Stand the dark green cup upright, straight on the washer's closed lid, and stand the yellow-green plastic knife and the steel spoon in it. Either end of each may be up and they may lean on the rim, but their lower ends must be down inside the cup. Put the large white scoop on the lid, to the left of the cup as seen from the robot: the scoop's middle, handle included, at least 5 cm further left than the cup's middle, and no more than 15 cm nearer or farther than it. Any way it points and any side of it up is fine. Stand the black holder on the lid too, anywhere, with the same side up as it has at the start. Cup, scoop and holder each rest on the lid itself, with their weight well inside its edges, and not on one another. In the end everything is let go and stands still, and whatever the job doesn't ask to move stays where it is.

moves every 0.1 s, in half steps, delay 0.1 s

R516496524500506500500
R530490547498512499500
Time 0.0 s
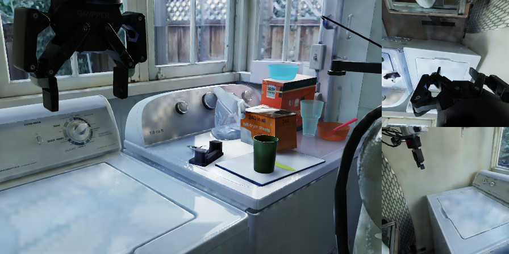C517 R469527345490599509432500426084e587460292

R559486588498522499500
R582484619496530498500
R599490637496534498500
R608496641496534498500
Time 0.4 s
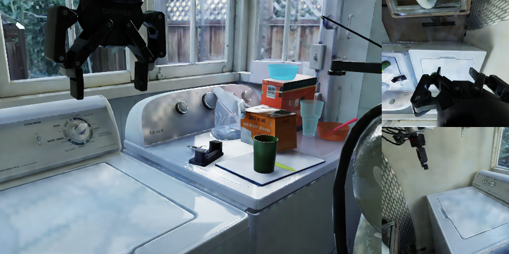C517 R477525360491599509423498436084e585460291

R609508639497534497500
R608518636497534497500
R604530635495534496500
R598538639495534496500
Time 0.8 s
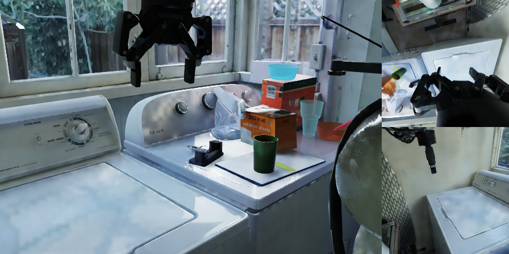C517 R493527381493599508412498453084e582459291

R591548645497534497500
R586554647497534497500
R586556647497532497500
R585554649497532497500
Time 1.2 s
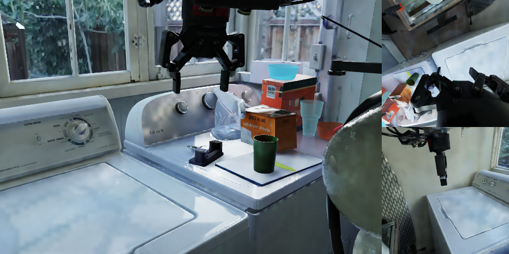C517 R507535401495600506405497470084e575455296

R586550651497532497500
R586550656497534497500
R586550656497534497500
R588552656497534497500
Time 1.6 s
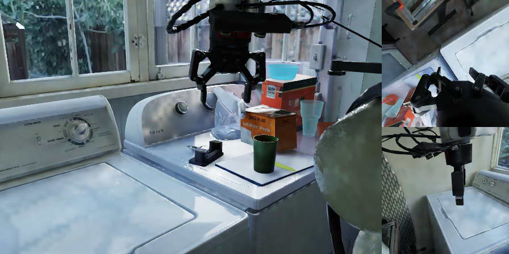C517 R521543420496600505401496488084e567450308

R586552656496532494500
R583554652495532496500
R580556651495532496500
R575558647496534498500
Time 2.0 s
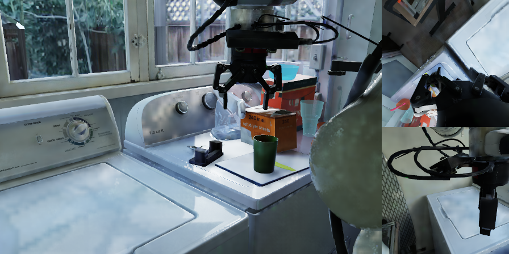C517 R534551440499600503400498505084e559449326

R571558645496534498500
R570560642496534498500
R567560639496532498500
R566560636498532499500
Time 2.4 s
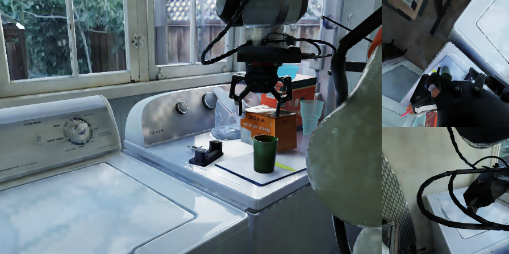C517 R546560458500600501402500521084e553452344

R556552619498528499500
R547544604498524499500
R527526574500516500500
R512510549499512502500
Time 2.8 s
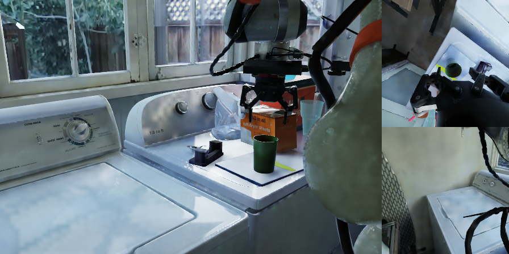C517 R554568471501600500405501532084e549458358

R502498527501508503500
R497490516501506503500
R498490510499506502500
R499490508499506502500
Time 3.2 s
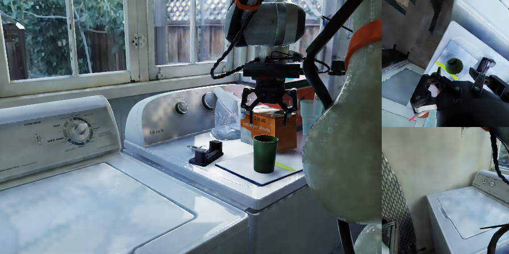C517 R554569474501600500406501533084e548460362

R498494504
hold
hold
hold
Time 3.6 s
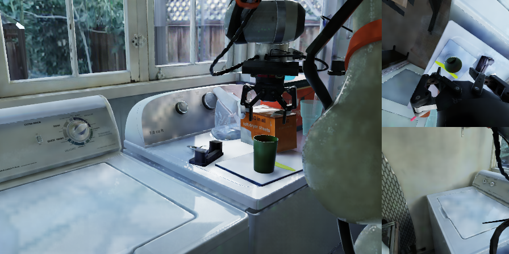C517 R554568475500600500406500535084e548460362

hold
hold
hold
hold
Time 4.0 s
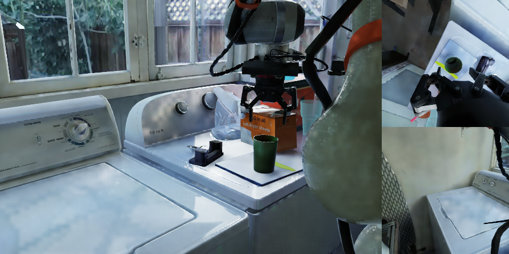C517 R554568475500600500406500535084e548461363

hold
R501520503
R500542506
R501568509
R500588511
R501586513
R500578511506496500500
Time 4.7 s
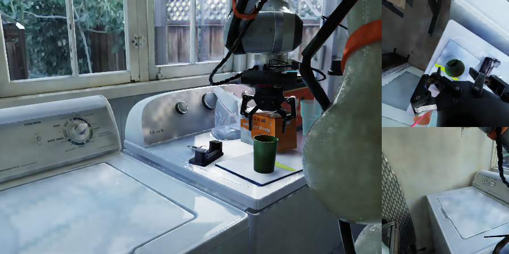C517 R554578475501600497407502537084e547463367

R499554508506494500500
R498532506507494503500
R496514505507494503500
R497506503507494503500
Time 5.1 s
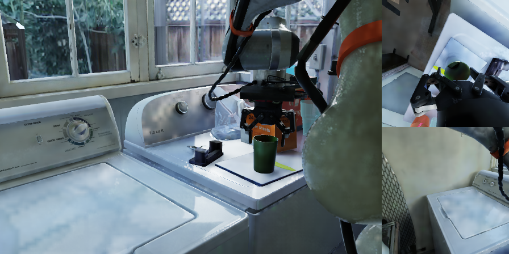C517 R555585475501600497407502538084e546466370

R497504503507494503460
R495504502508494501460
R495504502506494500460
R496506500506494500460
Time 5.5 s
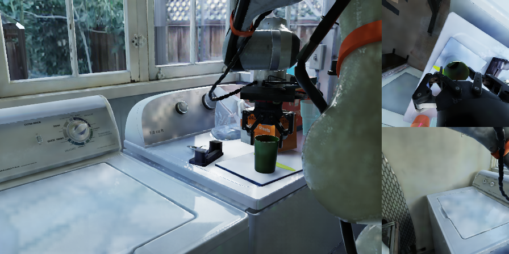C517 R555585476501600498407501537073e546466370

R496506498506494502460
R496506494504496502460
R496506494
R496506494
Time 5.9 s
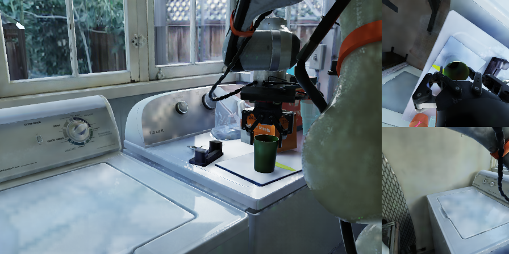C517 R555585477500600499407501536073e546466370

R496506494
R496506494
R496506494
R496506494
R490480492
R484456487502496501490
R451430466502490501490
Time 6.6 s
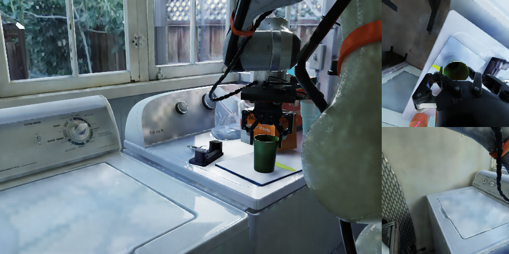C517 R554584477500600500407500536073e546465368

R423410446500484500490
R393408418498480499490
R377414401498478499490
R371434389496480498490
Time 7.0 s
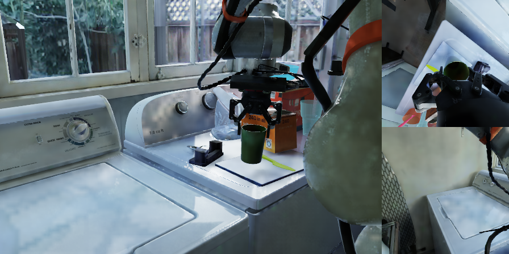C517 R539574472498600502404497526073e546460361

R372450386497482497490
R377466385497482497490
R380476389498482495490
R380482393500482496490
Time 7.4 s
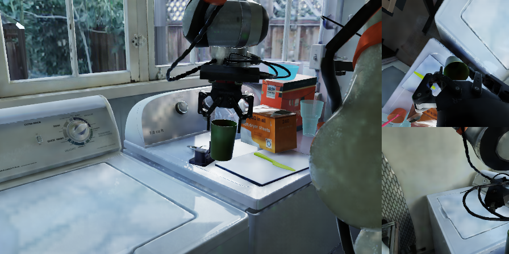C517 R517569457496600501401496514073e545455350

R380486399500482496490
R380490404502484496490
R380492408503484497490
R380496413506484496490
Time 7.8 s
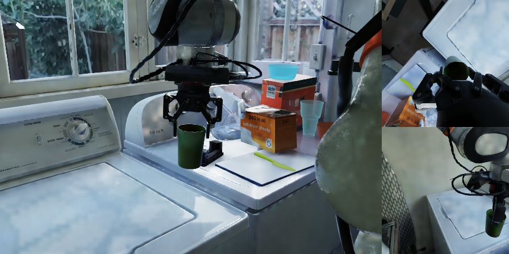C517 R495568442495600499400495503073e543453344

R380498415506482496490
R379504417506482496490
R378508418505482498490
R383520423505484498490
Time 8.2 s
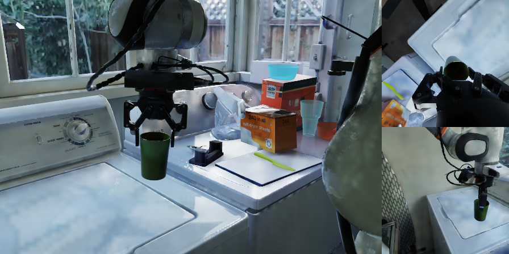C517 R474569429495600499400495492073e540452341

R384530430505484498490
R414552451506490496490
R441570471504494495490
R473570493504498495490
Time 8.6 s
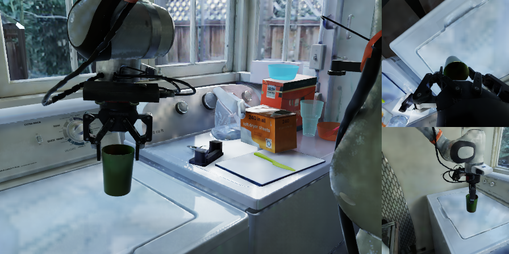C517 R458575417494600499402494483073e536454342

R492564508
R501544513504502495490
R502528512504502495490
R502516512503502497490
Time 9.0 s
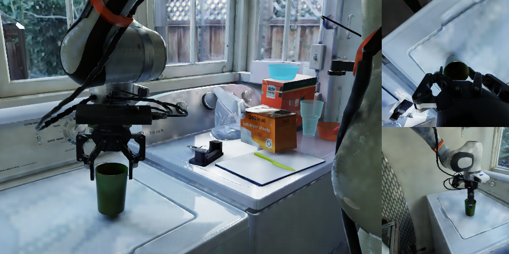C517 R457584417494600499402494482073e532456345

R502510510505502498490
R502506510505502498490
R503504508
R505502509
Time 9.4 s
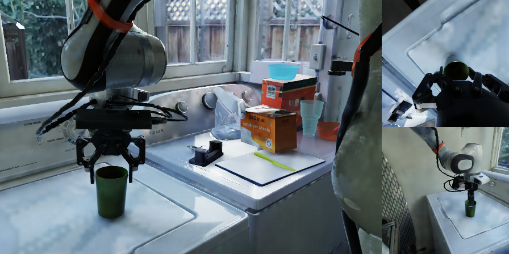C517 R457585417494600500402494482073e531456346

R505502509
R505502509
R504502506
R504502506
hold
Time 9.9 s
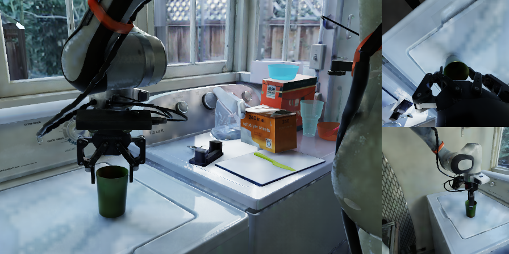C517 R457585418495600501402495483073e531456346

hold
hold
hold
hold
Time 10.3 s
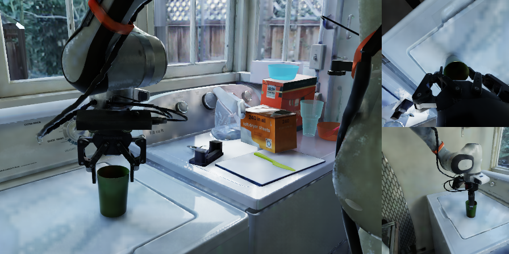C517 R457585418495600502402496483073e531456346

hold
R498500499498500499514
R498498499498500499511
R498498499498500499511
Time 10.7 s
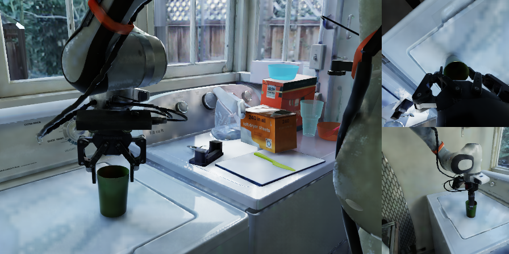C517 R457585418495600501402496483078e531456346

R498496499498500499506
R499466502
R501438503
R521410526503502499500
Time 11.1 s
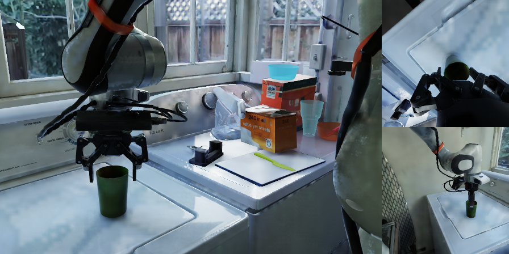C517 R457584419495600502402495483084e532456345

R543390546505504498500
R572390576508506497500
R592398595508508497500
R604416609508508497500
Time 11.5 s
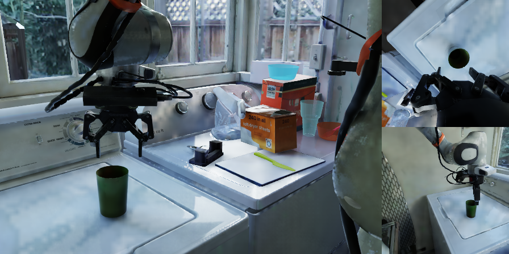C517 R463570430495600507401496487084e536454343

R608432615508506497500
R606444619508504497492
R605450618508504497492
R601456621508502497488
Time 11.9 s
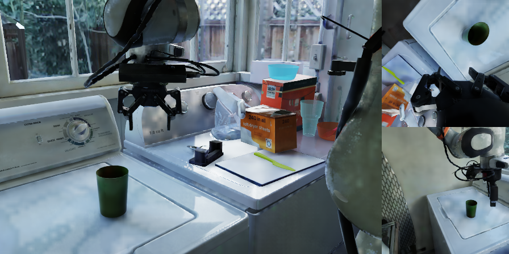C517 R480562449496599515400497493075e540453344

R598462624509502495494
R595468629509502495489
R594472633509502495494
R594474637510502498489
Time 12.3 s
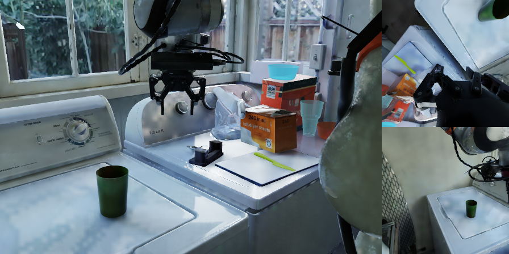C517 R495556467498598521400499498063e541455349

R593474641510502498494
R592474643512504498488
R587476643511504500493
R585480644511502500490
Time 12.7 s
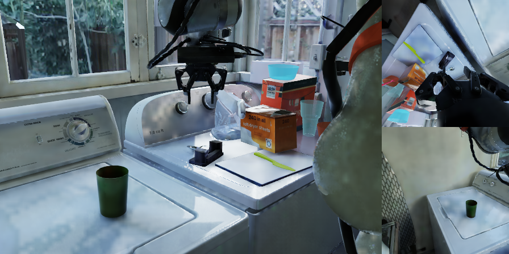C517 R512552486502596527400501503051e541459357

R580486644512502503500
R580492644512502503493
R579498642512502503500
R577506641512502503495
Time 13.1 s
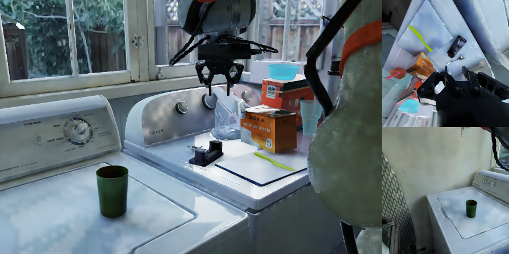C517 R526550505505594533400502507043e541465368

R576512640511502505500
R574518638511502505500
R573524635511502505500
R561524619511500505500
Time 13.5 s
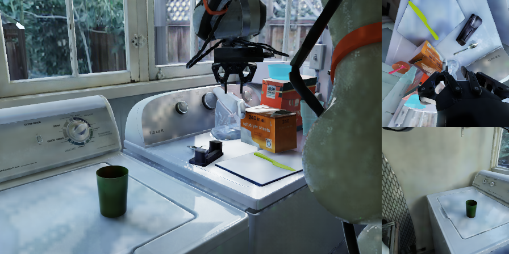C517 R539552522507592538401502512042e542475379

R548522603509498504500
R524512571507496505500
R507502546504496506500
R497496527501494507500
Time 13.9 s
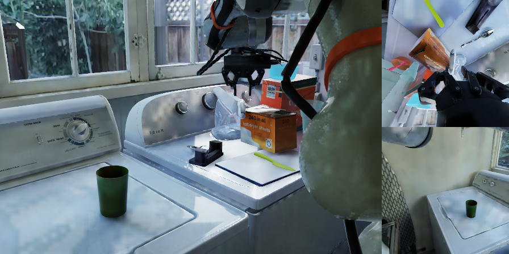C517 R546556533509591541401503514042e543483386

R493492517501494507500
R495492511500494506500
R499494508500494506500
R500498504500496506500
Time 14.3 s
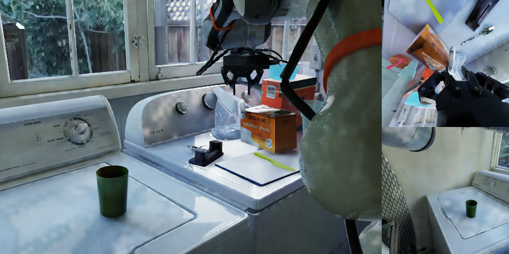C517 R545555535507590543401502513042e544485388

hold
hold
R497502497
R495500496
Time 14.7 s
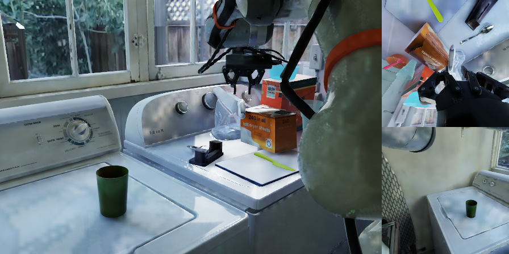C517 R545555535505590543401500511042e545485388

R497500497
hold
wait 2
R504524506
R505550513498502499500
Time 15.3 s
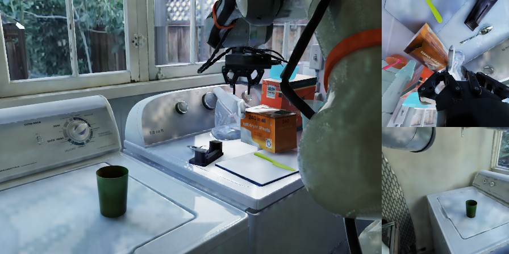C517 R545556535505591542401500511042e545486389

R506580516
R507602520500504500500
R506596522
R503580523506502500500
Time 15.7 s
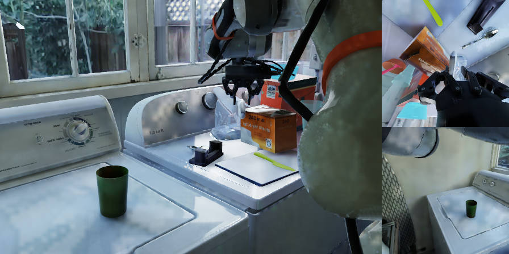C517 R546569535505592538401501512042e544490391

R500548520508502501500
R499524519508502501500
R497504516508502501492
R498496514508502501492
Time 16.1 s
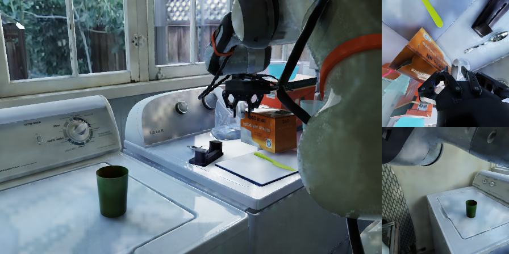C517 R546576536506592539401501512040e544494393

R498494514508502501461
R499498513508502501466
R499498513508502501469
R499498513508502501475
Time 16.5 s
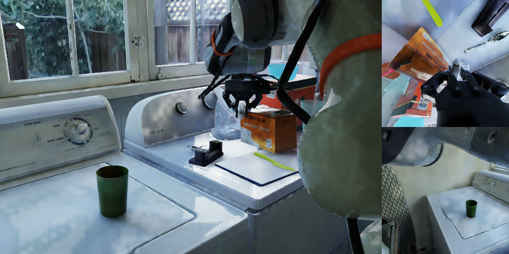C517 R546576536506592539401501512025e544495393

R501498509506502500475
R500500504504504502475
hold
hold
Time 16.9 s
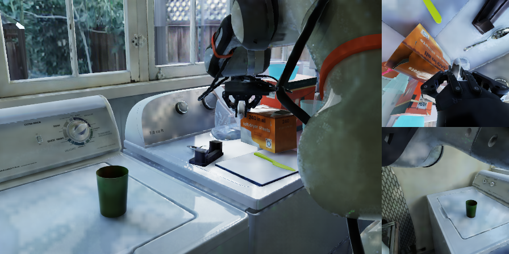C517 R546576538505591542401500512025e544495394

hold
R502500496
R502500496
R502500496
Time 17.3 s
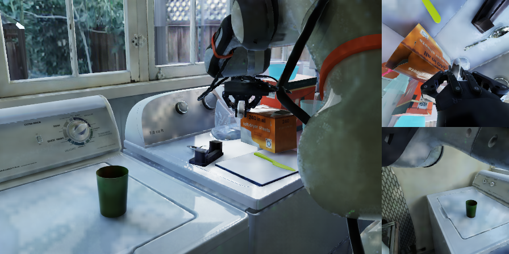C517 R546576537505591542401500513024e544495393

R502498496
R502498496
R502498496
R502498496
R502498496
R502498496
R502498496
R501498498
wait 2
R501470498
R501442498
R497410492
R492388484497498497490
